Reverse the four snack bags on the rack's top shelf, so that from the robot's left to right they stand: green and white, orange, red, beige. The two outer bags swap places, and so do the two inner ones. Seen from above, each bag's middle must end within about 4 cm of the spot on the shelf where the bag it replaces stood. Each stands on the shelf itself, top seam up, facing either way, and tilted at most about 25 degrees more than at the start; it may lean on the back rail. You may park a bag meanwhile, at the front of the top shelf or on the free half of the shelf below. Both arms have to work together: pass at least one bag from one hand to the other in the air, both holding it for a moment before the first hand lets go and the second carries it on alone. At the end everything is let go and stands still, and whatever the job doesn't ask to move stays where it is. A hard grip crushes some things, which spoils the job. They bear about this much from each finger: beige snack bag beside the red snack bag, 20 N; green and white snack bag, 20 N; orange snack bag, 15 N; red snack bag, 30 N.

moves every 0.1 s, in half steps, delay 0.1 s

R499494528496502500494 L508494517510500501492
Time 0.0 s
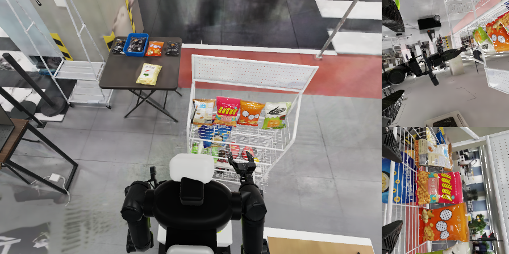C559 R572817400493517598599512505097e567782254 L495817348598491520496404474096e440792267

R497486558490502499494 L515486535520500504492
R493470575492500499495e557522555 L520482540524502504492
R493468575492502499491e568520562 L520480540524502504500e480508526
R488476571490500497493 L520484540525502506500e474508526
R486472571492500499495 L517484537524502504500
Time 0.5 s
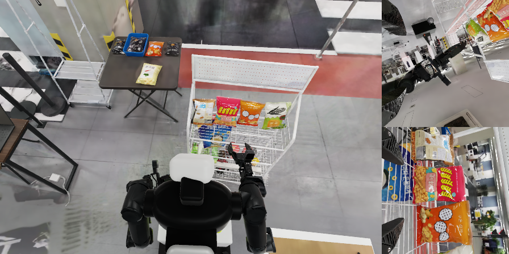C559 R572815414496527596599512501089e575787265 L498813357598491518500410456087e439794272

R493472575492502499491e538518583 L519482538524502504492
R493472575492502499493e542512589 L520484540522502504492e477506532
R494476573492500497494 L520484542522502504493e467506535
R492478573490500499491 L519486538523502506500
R497476575490502499493 L521484538525502506500
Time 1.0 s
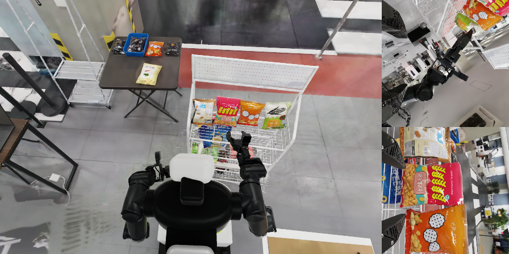C559 R570810432498536593599511498079e581791287 L503809367599491515502422438079e434796280

R497474575492504499495 L520484540524502504500
R492476573492502499491e511490597 L518484541524502504492e466502541
R492478573490502501493e515482599 L519484538524502504492e460498542
R498478572490502499494 L519488536523502506492
R494478573490502499491 L521484538523502506495
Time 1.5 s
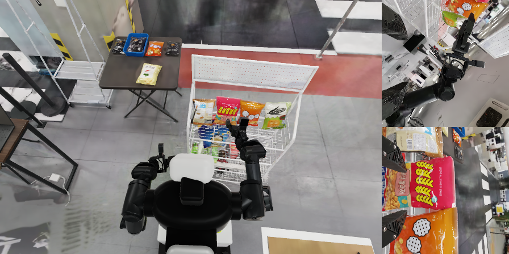C559 R570805450500545589599510495068e582789311 L508804378599492512505438422072e429796289

R494480573490502499493 L520484540525502506500e482498546
R492478573490502499495 L518484541524502504500e476496548
R494478573488502499491 L519486538522502504492
R492478573488502499492e498444591 L522484540523502506492
R496478573490504499494e501438584 L520484540525502506493
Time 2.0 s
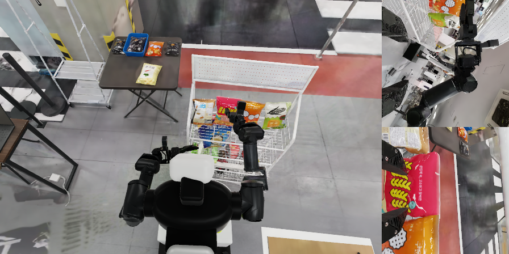C559 R568801468502554584599509492058e578781335 L512800388599495509506457410065e426796300

R500480572490504497491 L520482540524502504500e488492549
R496480573490502499493 L520484540524502504500e486490549
R492480571488502499495 L520486540525502506500
R494482571488502499492 L520486540523502506492
R494480565490502499493 L519484536520502504492
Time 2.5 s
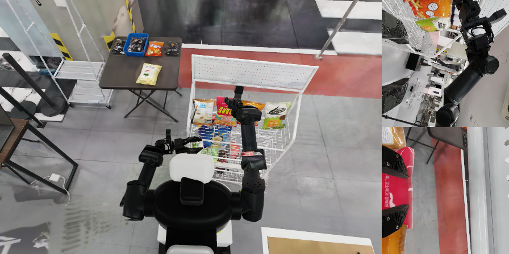C559 R567796486505562578599507488047e575763355 L517796399600497507507478403060e426794312

R497484553492502499494 L517486531518502502492
R496488543492502499500e482406544 L514490523514502503495e489488533
R500494522e492436527 L507494513508500501500e480488524
R507498505 L505496516508500503500
R506504499 L510496517510500503500
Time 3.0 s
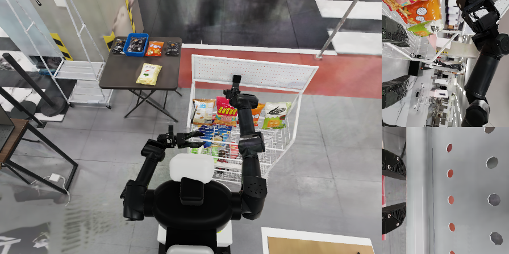C559 R566793497506567574599506487041e570743366 L520793406600499506506492401051e426792320

L510490519512500501500
L509494515510502501500
L507496513508502501500e492490523
L507494511506500501500e488488521
L505498512506500503500
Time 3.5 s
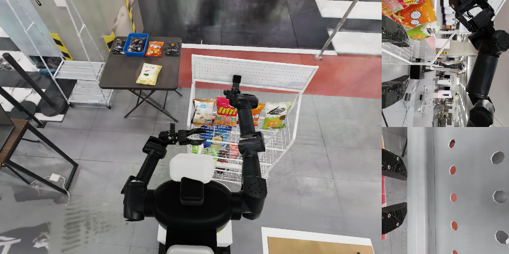C559 R566793496507567574599505486041e570742367 L522791410600499506506500400051e426791324

Re512494499 L505496512506500501500
Re514494499 L505498510504500502500
R508502499 L504498504
hold
R494502499
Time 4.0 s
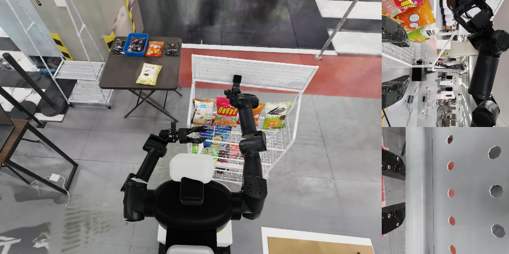C559 R567793497507567574599505486041e571742367 L523790412600500506506504400051e426789327

R496502498
hold
hold
hold
hold
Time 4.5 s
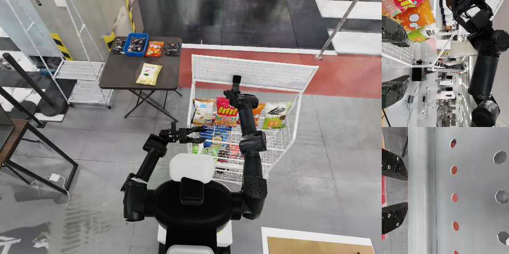C559 R566794496507567574599505486041e571742367 L523790412600500506506504400051e426789327

hold
R500514500
R500532498
R497546494
R497550492498500502500
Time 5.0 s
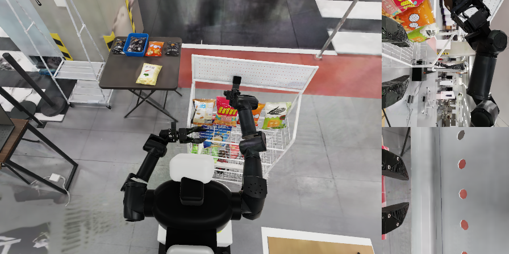C559 R567796497507567574599505486041e572744366 L523790412600500506506504400051e426789327

R492532475
R490518453
R489508447
R487508447
R488480461500494498500e534522477
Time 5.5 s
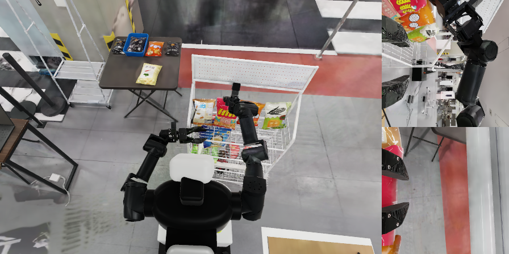C559 R565801488507567574599506485041e577754360 L523790412600500506506504400051e426789327

R494450476500490496500e534490495
R501452490499480488500
R495474492497470484500
R501494490494468480508
R501498490496468480508
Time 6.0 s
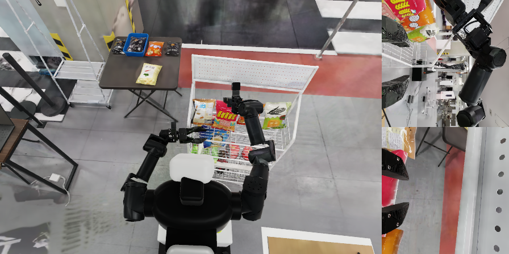C559 R564795482500569573600498503042e585753358 L523790412600500506506504400051e426789327

R499498492496468480506
R499502490494468480500
R499500490494468480506
R501500490496468480506
R499500492496468480505
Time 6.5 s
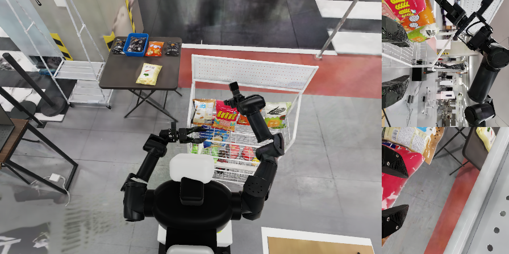C559 R564795480490572568593482532050e591744359 L523790412600500506506504400051e426789327

R501502490494468480500
R501502492494468480506
R505502491496468480506
R503502490496468480500
R503504490494470480500
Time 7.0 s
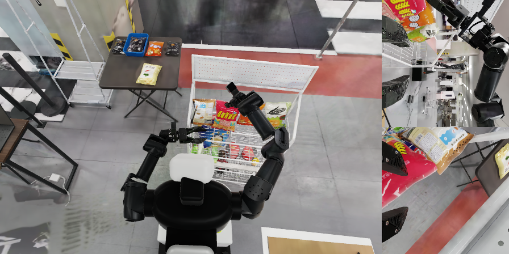C559 R564795477483577561575470559058e595736359 L523790412600500506506504400051e426789327

R499502490494468482506
R503502492494468482506
R509504491494470480500
R505504491496470480500
R503502490496468482506
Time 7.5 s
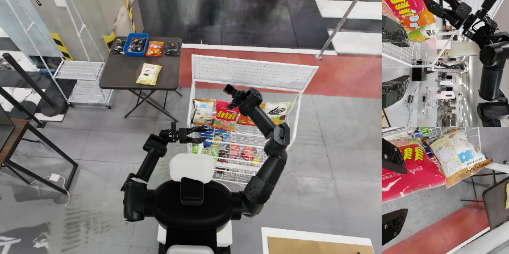C559 R563795475479583552549463579064e596730360 L523790412600500506506504400051e426789327

R505502490494468482505
R509502491494470480500
R503502492494470480500
R500502496497482490500
hold
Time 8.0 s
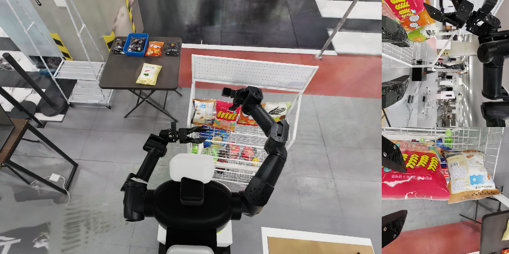C559 R564795472479588543519461590068e594727362 L523790412600500506506504400051e426789327

hold
hold
hold
R494518503498504500500
R489534507496506500500
R485544509494508501500
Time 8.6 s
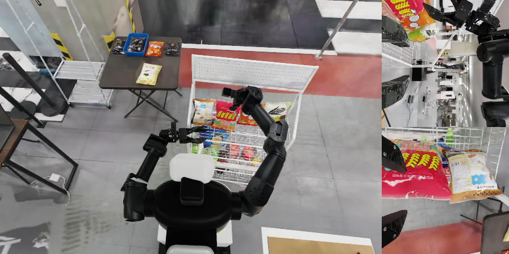C559 R564797473480589542519461590068e592727362 L523790412600500506506504400051e426789327

R489542511494508501500
R491542513494508501500
R489542511494508501500
R488528475482504504500
R489514439470498507500
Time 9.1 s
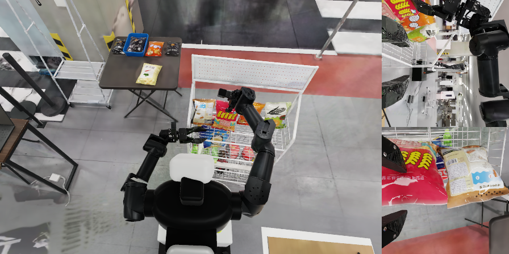C559 R560808474481591537525468591068e580731367 L523790412600500506506504400051e426789327

R497502462482498504500
R498494482490500503493
R496492476486498503493
R496488474484498503487
R496488474484498503487
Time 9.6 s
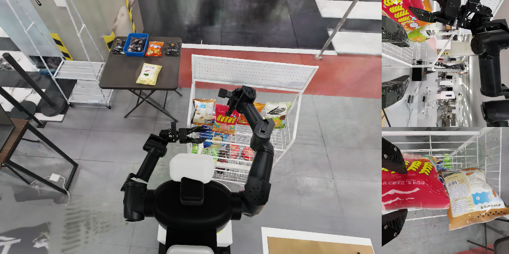C559 R559808464477595520524485596062e579730367 L523790412600500506506504400051e426789327

R492490457482496504487
R489492439480494502489
R492494459488496501493
R489490467496496500492
R488486457494496501494
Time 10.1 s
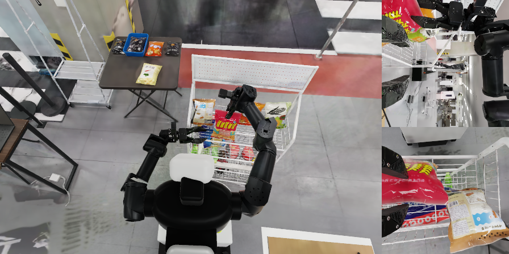C559 R557806454475597506522499598046e583728366 L523790412600500506506504400051e426789327

R490478455494496501489
R486476459496498500491
R488476453498498500491
R487480447496498500494e544498476
R485484447496498500494e538504479
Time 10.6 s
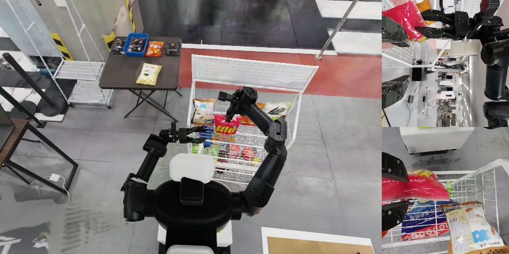C559 R556801442475597502521503598034e594725362 L523790412600500506506504400051e426789327

R482490451496498500495
R489496465
R492498473
R494498476
R494500476498500500500
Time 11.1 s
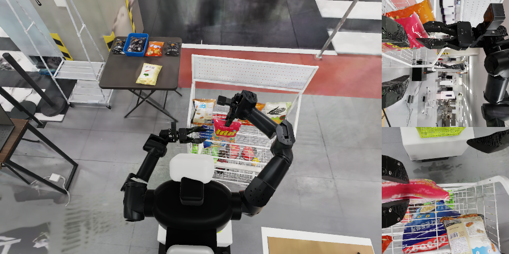C559 R554799432476597499521506598029e601725358 L523790412600500506506504400051e426789327

R494500480
R495500484
R497500492
R498500496498498500493
R498500500498500500493
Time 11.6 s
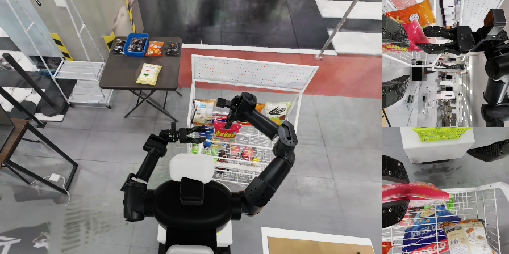C559 R553799428476597498520507598028e603725356 L523790412600500506506504400051e426789327

R498500502500500500487
R498498500502500500487
R498498500500500500489
R500500500500500500492
hold
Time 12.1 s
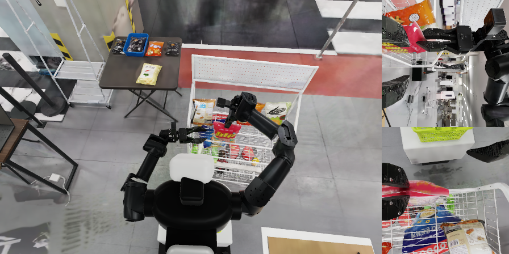C559 R553799428476597498521507598012e602725356 L523790412600500506506504400051e426789327

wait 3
R500496502
R500490502
R500488502
R500486502
R502492502
